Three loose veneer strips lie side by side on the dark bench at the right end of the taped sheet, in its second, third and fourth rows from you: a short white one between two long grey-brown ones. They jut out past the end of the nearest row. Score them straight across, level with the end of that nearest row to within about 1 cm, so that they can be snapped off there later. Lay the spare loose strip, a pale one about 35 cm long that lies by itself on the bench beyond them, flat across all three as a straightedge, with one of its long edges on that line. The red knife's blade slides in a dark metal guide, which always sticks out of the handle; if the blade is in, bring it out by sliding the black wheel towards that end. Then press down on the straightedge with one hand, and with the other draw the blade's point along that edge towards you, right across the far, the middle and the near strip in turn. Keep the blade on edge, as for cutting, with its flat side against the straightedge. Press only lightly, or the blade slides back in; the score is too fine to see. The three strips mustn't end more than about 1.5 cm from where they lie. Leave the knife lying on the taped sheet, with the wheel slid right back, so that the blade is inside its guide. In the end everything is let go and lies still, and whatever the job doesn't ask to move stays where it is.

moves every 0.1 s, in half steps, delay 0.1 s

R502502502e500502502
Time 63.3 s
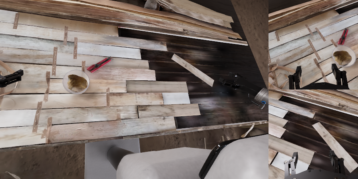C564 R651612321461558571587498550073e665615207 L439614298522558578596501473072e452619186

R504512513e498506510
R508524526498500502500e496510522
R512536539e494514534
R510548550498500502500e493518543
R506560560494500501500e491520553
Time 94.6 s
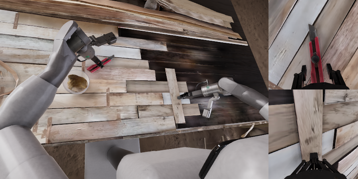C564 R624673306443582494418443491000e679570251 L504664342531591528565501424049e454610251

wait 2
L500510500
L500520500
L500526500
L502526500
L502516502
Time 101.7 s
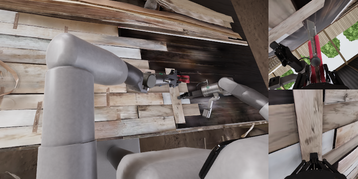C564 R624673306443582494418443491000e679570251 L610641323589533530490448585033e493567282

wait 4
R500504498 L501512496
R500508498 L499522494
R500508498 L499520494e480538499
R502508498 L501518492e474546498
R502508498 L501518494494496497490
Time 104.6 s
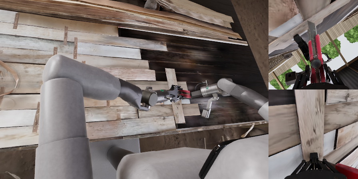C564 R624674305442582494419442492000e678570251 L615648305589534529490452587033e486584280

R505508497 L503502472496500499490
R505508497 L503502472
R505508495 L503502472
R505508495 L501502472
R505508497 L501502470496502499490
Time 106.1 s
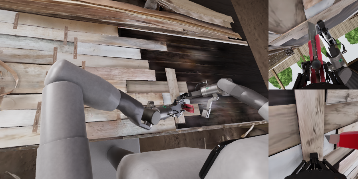C564 R624674305442582494419442492000e678570251 L617648286589535528489456589033e486588279

R505508495 L503502468496502499490
R505508497 L503502468
R505508497 L503502470
R505508495 L503502468
R505508495 L503502468496500499490
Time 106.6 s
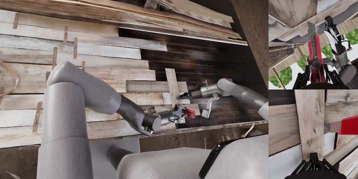C564 R624674305442582494419442492000e678570251 L618649280590535527489457590033e487590279

R505508497 L503502468
R505508497 L504500466
R505508495 L504500466
R505508495 L503502468496502501490e499522494
R505508497 L503502470e497522491
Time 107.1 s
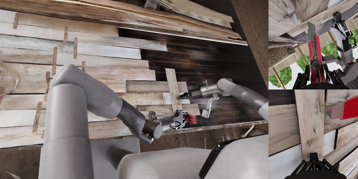C564 R624674305442582494419442492000e678570251 L619649273590536526490459590033e488592279

R505508497 L503500470
R505508495 L501500480
R502500498 L498490487
R500492500 L493482493
R502482500 L490474498
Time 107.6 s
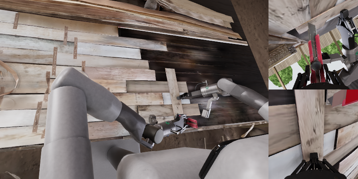C564 R624674305444582494418443491000e679570251 L618648269590537525490460591033e487593278

R504472501 L489472502
R506470503 L487472506
R505470505 L486472508
R503482505 L493482507
R506480503 L493482505
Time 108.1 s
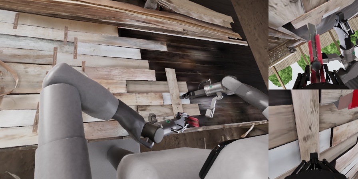C564 R625668305443582494418443491000e680569248 L616642270590536526490460591033e484590278

R508476501 L491478505
R505482505 L493482505
R502492502 L498492502
hold
hold
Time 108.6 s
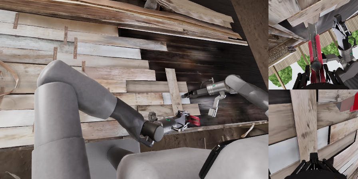C564 R626665305443582494418443491000e680568246 L614640271590536526490460591033e482588278

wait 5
L500498502498498498490e498502500
L499494508494496497490e496504497
L497490516489490494490e490508496
L498482524481484491490e487512494
L495480532476480488490e483516491
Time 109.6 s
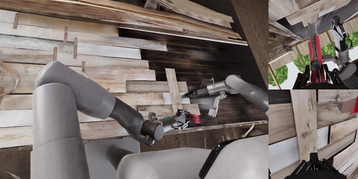C564 R626665305443582494418443491000e680568246 L614638274589536529483468593032e480589277

L491476543472476483490e478516488
L483476554467472482490e474518485
L475476563463466481490e470522483
L467478572459462479490e469524480
L461482574457460476490e468524476
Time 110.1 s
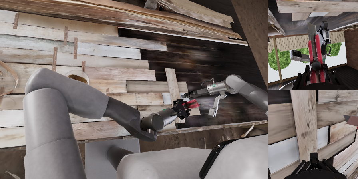C564 R626665305443582494418443491000e680568246 L607632290584533543452508587032e472594273

L447490582455454478490e466524474
L435500582451452477490e464524472
L425508581449450475490e461524467
L413518580447446477490e461524465
L405530571447446479490e462522463
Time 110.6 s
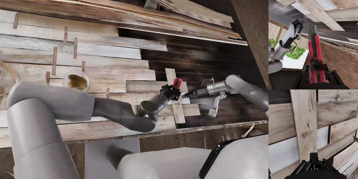C564 R626665305443582494418443491000e680568246 L591634309569541560428550548032e464600266

L396538561447446479490e460520461
L390548548445444480490e460518459
L387554533444444482490e463516457
L388558515444446482490e463514455
L389560499444446484490e465512455
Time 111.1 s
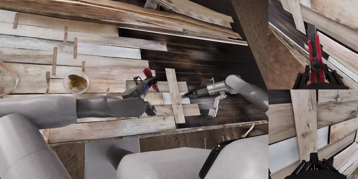C564 R626665305443582494418443491000e680568246 L562647319546564561432570478032e454604256

L395560484444450486490e467508456
L404556469445452487490e469506456
L409550460447454487490e469502456
L421544450449458487490e471500458
L430536445453460490490e474498461
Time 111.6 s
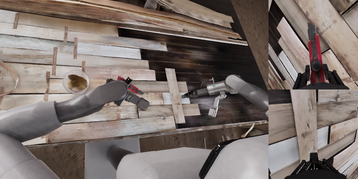C564 R626665305443582494418443491000e680568246 L538662309534586539463550422032e446605245

L441528439455464490490e476496463
L452520437457468491490e478496464
L457514442461472491490e481494466
L467508446465476490490e483494471
L474504451469480493490e486494475
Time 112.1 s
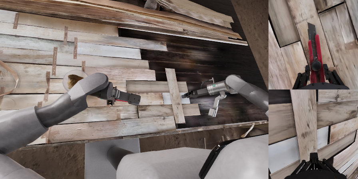C564 R626665305443582494418443491000e680568246 L527666293535593514491518402032e441604236

L481500458474484496490e489494480
L485498467481486495490e491496484
L488498474485490495490e492496486
L493500485490494498490e497498493
L497500493e500500500
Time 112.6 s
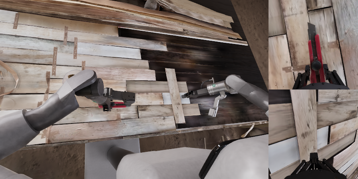C564 R626665305443582494418443491000e680568246 L523666286538593502502502400032e439602232

hold
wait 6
R504494501500500502514 L500512500
R506486501500500502510 L500522500
R508482503500502500518 L502526500
R507482505500502500511 L502526498
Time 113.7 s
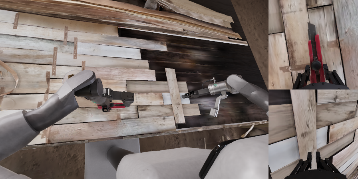C564 R627663305443582494418443492013e681568245 L523669285537593502503501400032e439603232

R506482503500500500517 L502522498498502500490e501496508
R506480503500500500512 L503518496e500494510
R506480503502500500517 L500512502
R506482503502500500512 L500512500
R506482501500500502517 L502508500
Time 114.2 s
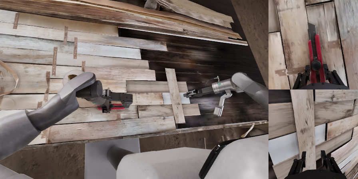C564 R629659306444582494418443492039e681567243 L523673285537593501503500400032e439603232

R506482503500500502512 L502504498
R506488503500502500507
R504490503500502500512 L502502500500500500517
R504488501500500500511 L502502500500500500517
R504488503502500500507 L502502498500500500514
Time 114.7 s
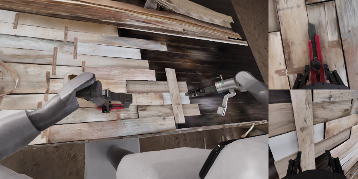C564 R630655306443582494418443492060e682567241 L523673285538593501503500400047e439603233

R504486503502500500512 L502494498
R504482501500500502511 L502484500e495486507
R502488502500500502507 L502482500e494484509
R502496502 L497488504
L498492502
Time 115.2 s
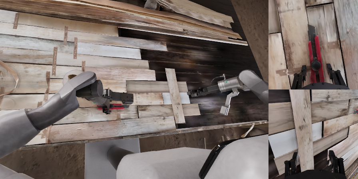C564 R631653306443582494419443492071e682567241 L523671285538593501503500400049e438601233

Re499490504 L498490500
Re499490504 L498490500
R499498504 L500490500
L500488502
L500488502
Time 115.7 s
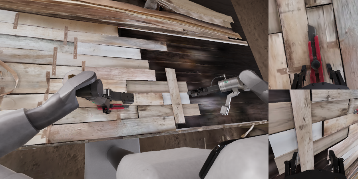C564 R631653306443582494419442492071e682566241 L523669285537593500503499400049e438600234

L500488502
L500490502
L498492502e497488506
L498494502e497488506
L498498502
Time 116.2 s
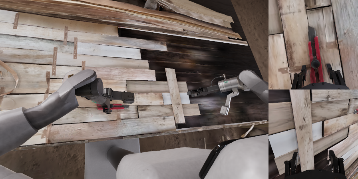C564 R631653306443582494419442492071e682566241 L523668285537593501503499400049e438599234

hold
hold
L506498501500498498487
L510500502500496498487
L512502502500494498478
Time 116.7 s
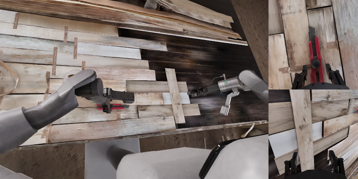C564 R631653306443582494419442492071e682566241 L524668285538593501504500400038e438599234

L514502500501494496485
L514502500501494496478
L512502500501496496485
L512502500501496496482
L512506502501496496489
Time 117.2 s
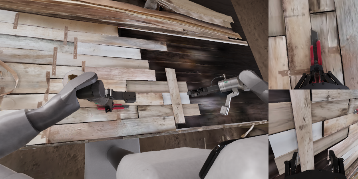C564 R631653306443582494419442492071e682566241 L527669285540591504509500400003e438601233

L506512501
L500516500
L494518501
L490518498
L478516496
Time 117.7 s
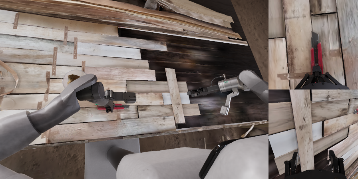C564 R631653306443582494419442492071e682566241 L528671286543590505508501400000e438602232

L470514497
L462514496497496504500
L462514496497496506500
L466514496497496506500
L468514497497496504500
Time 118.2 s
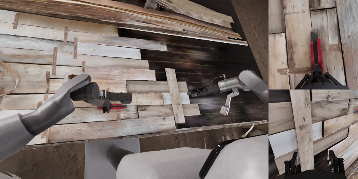C564 R631653306443582494419442492071e682566241 L524671285543590505508501400000e437600229

L480506497
L492498499497496504500
L494490499497498504514
L496482499498500502507
L498476502500500500515
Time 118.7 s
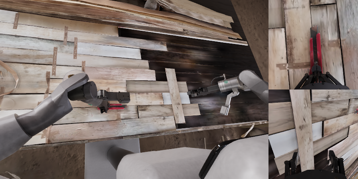C564 R631653306443582494419442492071e682566241 L521669285542591504510499400008e436599229

L498474502502500500510
L498474502502500500521
L496474501500500500515
L495476503500500500522
L495476503500498500515
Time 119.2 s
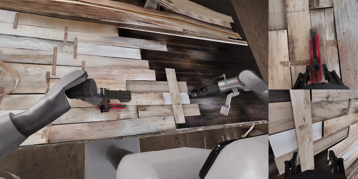C564 R631653306443582494419442492071e682566241 L521663285542591504510500400035e435596229

L496474501500498500522
L496474501502500500515
L498484502502500500509
L500494502
hold
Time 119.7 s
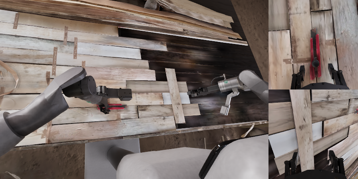C564 R631653306443582494419442492071e682566241 L520659285541591504510500401057e434595228

hold
hold
hold
hold
hold
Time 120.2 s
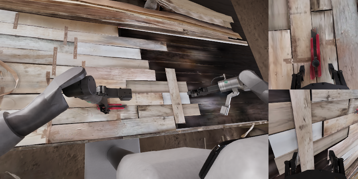C564 R631653306443582494419442492071e682566241 L520659285541591504510500401057e434595229

hold
hold
hold
hold
hold
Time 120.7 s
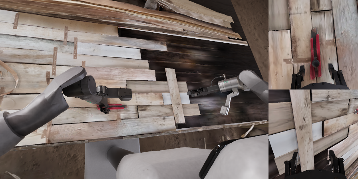C564 R631653306443582494419442492071e682566241 L520659285541591504510500401057e434595229

hold
hold
hold
hold
hold
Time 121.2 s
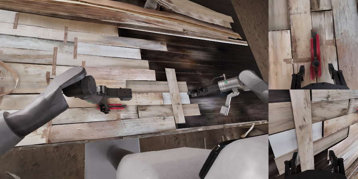C564 R631653306443582494419442492071e682566241 L520659285541591504510500401057e434595229

done
